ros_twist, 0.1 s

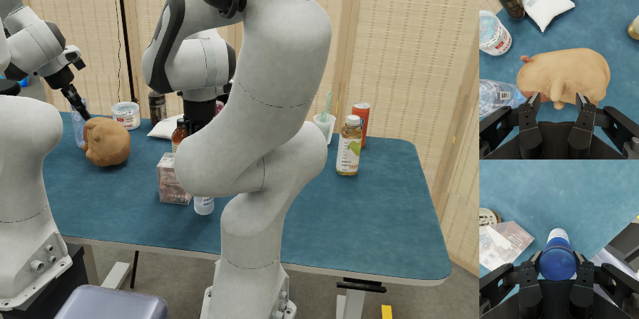R 268 -60 185, -1 0 -100, -67 -74 0, 43. L 464 391 167, 26 -27 -93, -71 -71 1, 52. Camera -635 -405 713, 84 23 -49, 27 -96 0

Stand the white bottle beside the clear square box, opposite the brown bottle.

right_twist: {linear: {x: -0.001, y: -0.006, z: -0.004}, angular: {x: 0.00, y: 0.00, z: 0.00}}
right_gripper: {position: 0.003}
left_twist: {linear: {x: 0.000, y: 0.000, z: 0.000}, angular: {x: 0.00, y: 0.00, z: 0.00}}
left_gripper: {position: 0.052}
